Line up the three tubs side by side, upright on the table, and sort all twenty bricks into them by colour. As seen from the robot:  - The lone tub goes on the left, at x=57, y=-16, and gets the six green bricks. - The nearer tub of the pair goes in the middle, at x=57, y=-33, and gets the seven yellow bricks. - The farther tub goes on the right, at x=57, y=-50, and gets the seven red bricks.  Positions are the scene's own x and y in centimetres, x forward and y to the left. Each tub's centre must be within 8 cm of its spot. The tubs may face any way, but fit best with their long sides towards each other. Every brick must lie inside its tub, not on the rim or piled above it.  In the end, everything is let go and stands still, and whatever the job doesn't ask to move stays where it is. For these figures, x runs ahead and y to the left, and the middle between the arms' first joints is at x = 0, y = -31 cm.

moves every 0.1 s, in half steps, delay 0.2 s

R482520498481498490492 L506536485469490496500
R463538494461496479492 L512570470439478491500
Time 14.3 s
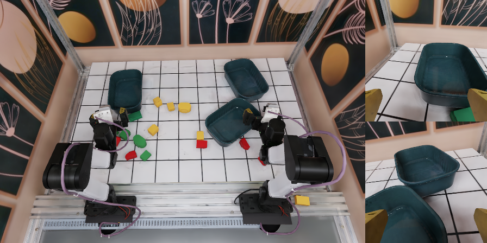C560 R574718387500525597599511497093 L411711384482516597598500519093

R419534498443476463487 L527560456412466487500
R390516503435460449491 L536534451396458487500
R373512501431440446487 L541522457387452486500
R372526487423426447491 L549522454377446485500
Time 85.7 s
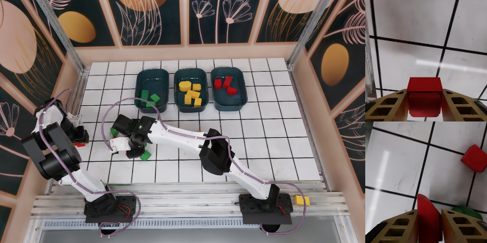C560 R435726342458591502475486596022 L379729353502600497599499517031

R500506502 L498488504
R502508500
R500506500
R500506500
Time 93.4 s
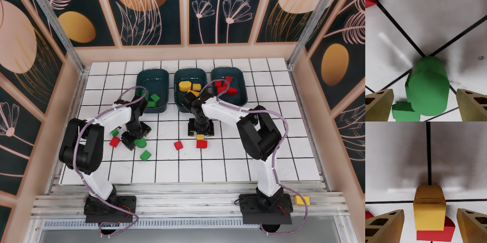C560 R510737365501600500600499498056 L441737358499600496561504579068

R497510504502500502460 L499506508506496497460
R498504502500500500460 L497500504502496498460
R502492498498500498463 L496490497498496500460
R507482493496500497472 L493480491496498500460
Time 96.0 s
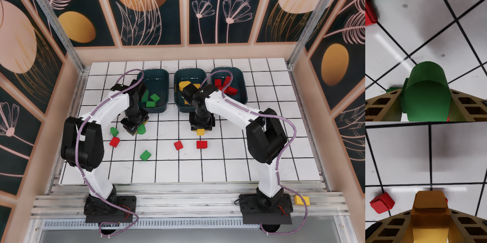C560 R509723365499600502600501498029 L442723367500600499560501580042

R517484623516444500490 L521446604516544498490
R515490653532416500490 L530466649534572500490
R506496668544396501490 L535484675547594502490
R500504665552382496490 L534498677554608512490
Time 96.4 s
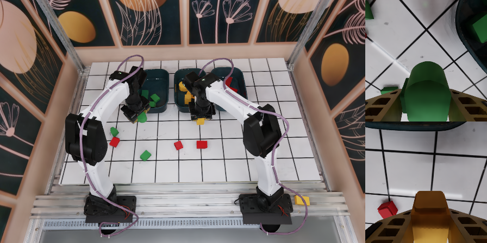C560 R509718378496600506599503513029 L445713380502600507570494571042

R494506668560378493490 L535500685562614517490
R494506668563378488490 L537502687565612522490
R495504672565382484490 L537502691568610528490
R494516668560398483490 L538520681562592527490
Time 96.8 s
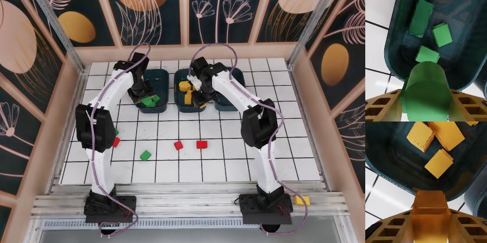C560 R512718402488596524575494565029 L449714406507596527597487521042

R494530662556412483490 L536538665555576523490
R492554634541442489490 L530562631538546515490
R487568610528464495490 L523576606527524507490
R487568576518482498490 L517568574518510500490
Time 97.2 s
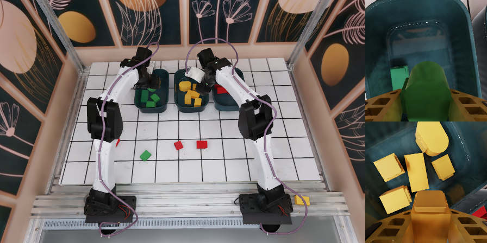C560 R513721422482591536544474586029 L453720426511591541598496482042

R488564550512490501490 L513558553516504498490
R493546529508496503514 L509532539514502496514
R497536523506498503514 L508520533512500497512
R490466497511498505512 L500472500508500499511
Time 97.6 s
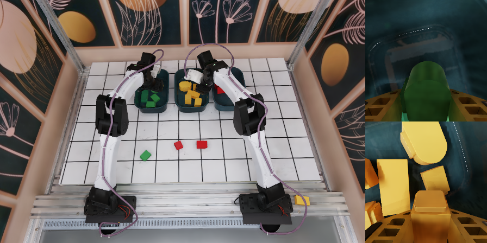C560 R512731430481590539534469589029 L454733433511590542597499475042

R483398476515498506500 L492430471504502502500
R490380431508498501500 L480400438498504504500
R498364398505498495500 L469370413495508505500
R503390359492496487505 L444374390485514512500
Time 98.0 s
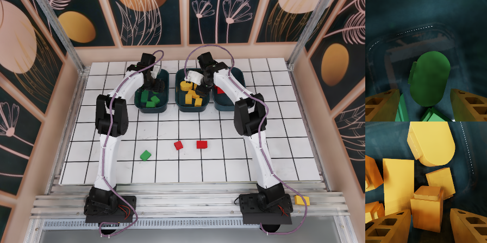C560 R513730427481591537533470589041 L454732430510591539597500475054

R508432336481494478505 L419406369472520520500
R515478323468492472508 L395454350453528528500
R520504314460492467506 L381484337438532534500
R516514321458490467508 L380504343433536532505
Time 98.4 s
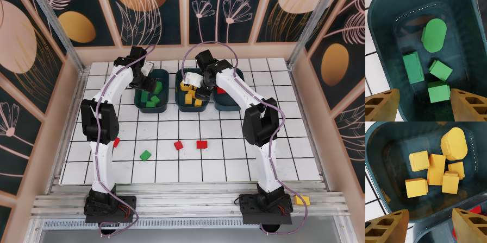C560 R511713406483593532526473593047 L445714415507595531595503469054

R513514327458490471506 L383506349433540530505
R507522340465490476500 L385512365443538525500
R504528348470492482500 L388522375450534520500
R502542371480494486500 L402538393465526514500
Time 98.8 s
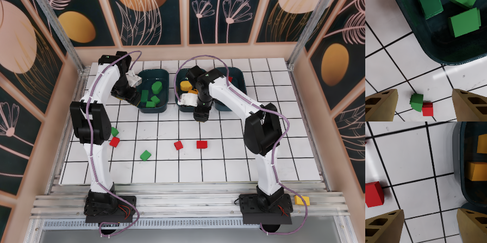C560 R510717379495599509515492599056 L427715396497600500589503454058

R497552392489498493500 L419544415481518510500
R501556427496500498500 L451546442493512507500
R498554464500502502500 L474546469501508506500
R491530493505504507500 L489528495507506505500
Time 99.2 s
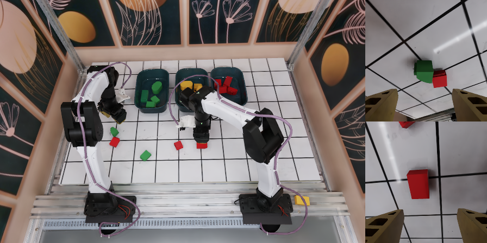C560 R512726358507600494508506599057 L412724377492597476584494446058

R489512505507504509500 L493512505509506505500
R488504503507504509500 L493498511511504505500
R492502501505504507500 L495496505509504505500
R494500499505504505500 L494496501507502505500
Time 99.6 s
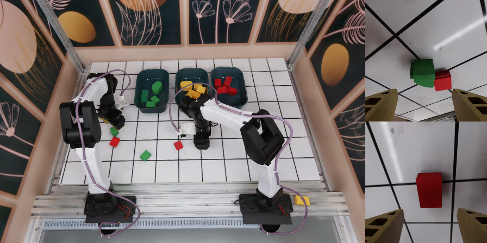C560 R512731355507600493508506599057 L411729375491596475583493445058

R494498497503504506500 L494494499507502505500
R494496497503502506500 L496492500504502503500
R494494499 L498492502
R496494500 L500496502
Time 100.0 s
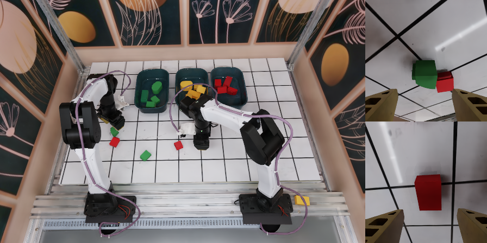C560 R512731355506600494510505599057 L410729375490597477583495444058

hold
hold
hold
hold
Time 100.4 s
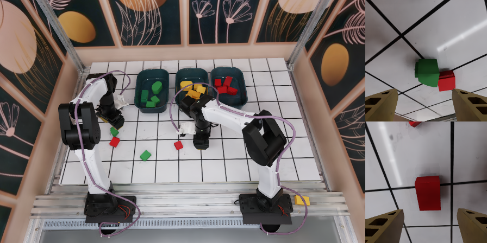C560 R511731355504600495510504599057 L410728375489597478582497443058

R493518505504492503500 L505516509506504501500
R487532512509484507500 L511532521512508501500
R487546512509482509500 L510546519512508501500
R489548511511482509500 L510552519512508501500
R491540511509486509500 L508544513510506501500
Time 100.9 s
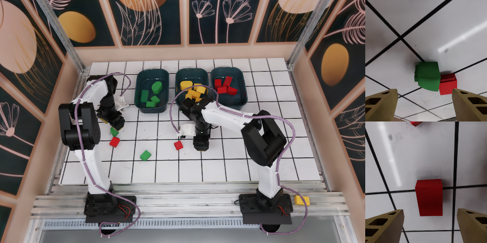C560 R511735355503600496507503600057 L410732375488597481582498442058

R493532509507492507500 L505536509508502499500
R493522511507494505500 L503526508506502499500
R495516509506494503500 L503520506
R498512504502494502460 L502512502502500500460
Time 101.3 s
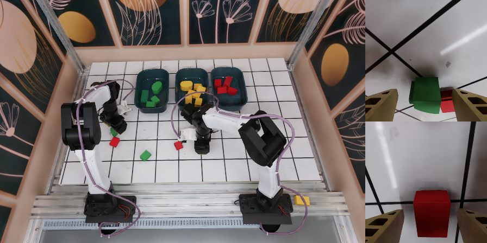C560 R511740354501600499504501600057 L411738375488598483580499441058

R502506502500494500460 L502506500500500500460
R508492497498496496462 L500492496496498500460
R511484491495496495470 L497480488494498499469
R516452502493496493470 L499450488492498499469
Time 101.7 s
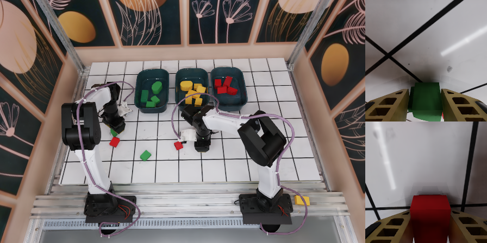C560 R511742355500600499504501600031 L411740375488598483580500440032

R520422512493496493470 L503418490492498499469
R509402555500496498490 L507402507498500500490
R504400586504498502490 L508402515504498500490
R516434569 L504436503
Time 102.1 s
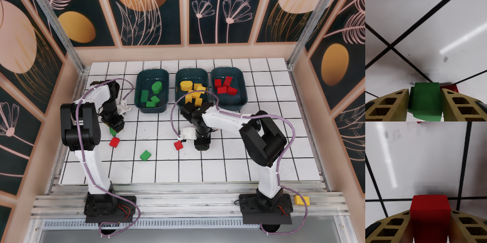C560 R510736356501600499503501600031 L411734375488598483580499440032

R524478529493498493490 L505466491494498499490
R529522490484494484490 L504486485492498499490
R527528487484494484490 L505490489492498499490
R519528492486496488490 L505492495
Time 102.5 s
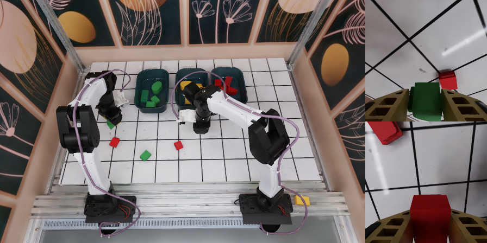C560 R509722367495600505505495600031 L410725377488598485580501440032

R516526496489496489490 L504492498
R512520499491496491490 L504496498
R508508503495498495490 L504502498
R505498505 L503506496
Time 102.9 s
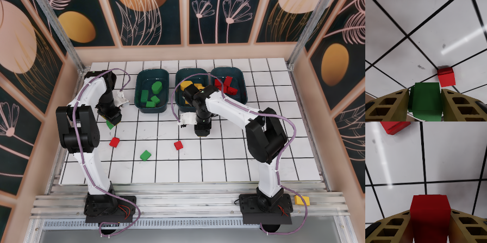C560 R510725365499600500502500600031 L410723377488598485580501440032

R505496505 L504506500
R504498503 L504508502
L502508502
L502508502
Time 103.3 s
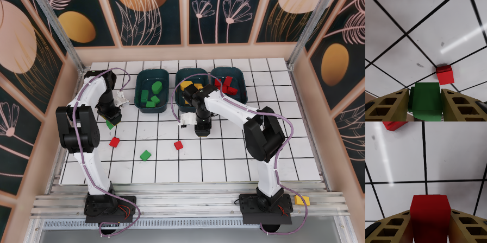C560 R511726365500600499501501600031 L411722376488598484581500441032

L502508500
L500506500
L500504500
hold
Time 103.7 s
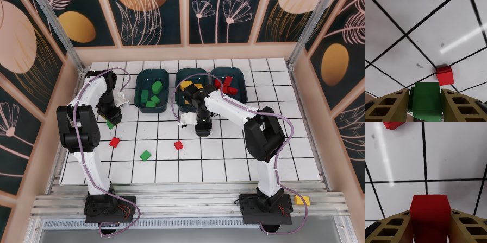C560 R511726365500600499502501600031 L411723376488598483581500441032

hold
R515494520504498498490 L518506518499506494490
R531490539503496496490 L534508534499512488490
R554478582509496495490 L561496585516526480490
R574474614513498494490 L578480624531540476490
R583470633516498496490 L587460653547552476490
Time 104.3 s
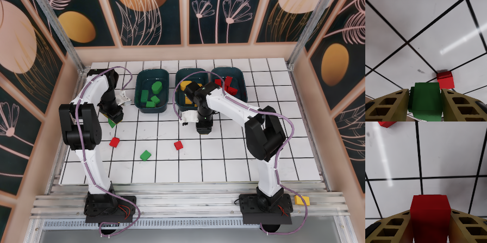C560 R513724369500600500502500600031 L413724380489598484579499439032

R583468635518498498490 L591454668560560477490
R574472628516496500490 L589454668562564480490
R567478623516496502490 L587456665563566484490
R553494616517494504490 L584458663561562490490
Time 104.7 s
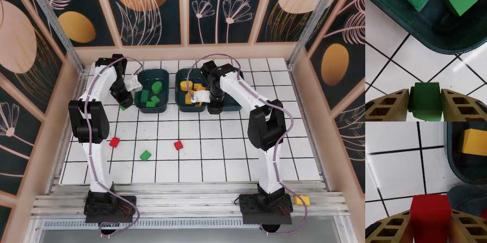C560 R527717395498599512507488599031 L427718404499600509561508421032

R542510610517496504490 L584460659560558495490
R524534598517496504490 L577472652556548497490
R509552594519496506490 L570484643550538498490
R498580567513496505490 L550524613538526497490
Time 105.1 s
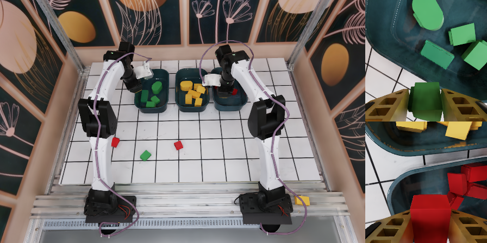C560 R537717413497598521509480598031 L439714426507594533539527412032

R490594552511496505490 L535554590528516497490
R488586532507498505490 L522578562518510498490
R488576520504498503490 L518590552514506496490
R490554515504498503514 L517580538510506497490
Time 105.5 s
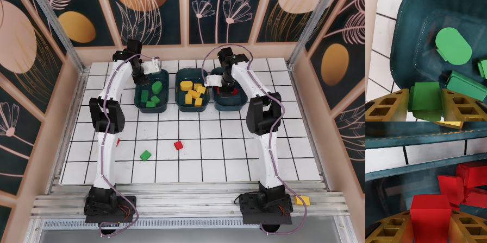C560 R539728418498598521508479598031 L444720437510591541532536412032

R489538511502498504512 L514562535510506497490
R493472491502500504511 L514534529512506497516
R499414472500500504500 L513518523512506497516
R495372462500506504500 L503442508518504498514
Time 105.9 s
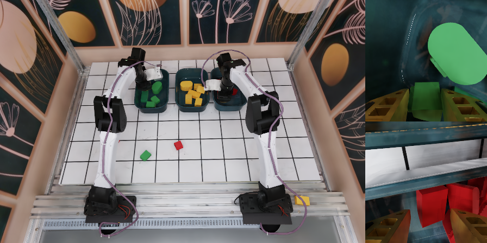C560 R539734418498598520508481598042 L444733439510592539531534411033

R491332457505512505500 L493374489520502498500
R462338440509526509500 L474346453514496496500
R439372413507540509500 L462318434513492494500
R403428385499558512505 L450340401503478490500
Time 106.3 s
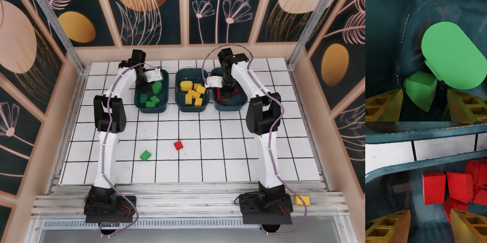C560 R540723415498598518511483598042 L444733437510592538531534411047

R378474372494570515505 L439386381492466485500
R378504362485584512508 L427448362476450483500
R388510359483594510505 L425486350466440482500
R393514366483600508508 L429502349462432485507
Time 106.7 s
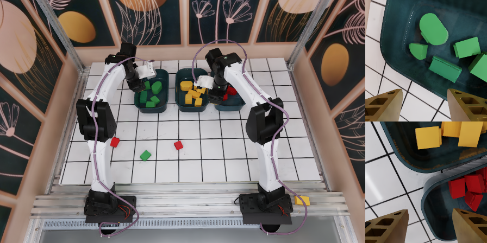C560 R522714395498599513537488592049 L436712418508593535543528414047

R393516370485602506506 L431504347462426488507
R388518379489598505500 L434506355465426494507
R385528381488594503500 L437512361466428498500
R387542381488576503500 L437522367470434502500
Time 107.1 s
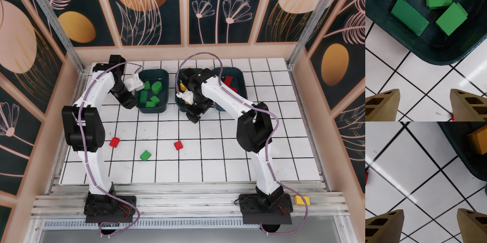C560 R506719378502600505567495574057 L427716397505599516567508426054

R389558383488562503500 L438528369474438503500
R425572410488540499500 L436534375483450506500
R454578439492524499500 L436536385489458507500
R477558473496516500500 L452538419497474508500
